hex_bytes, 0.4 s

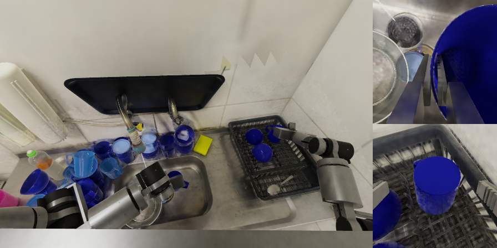R 514 661 537, 18 63 75, 97 0 -23, 78. L -89 758 298, -8 88 47, 95 -8 31, 5. Base. Camera 923, 0 75 66, 100 0 0

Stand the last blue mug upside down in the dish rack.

78673B79486F6929070008308217D879A7FD7C7FFF800800800
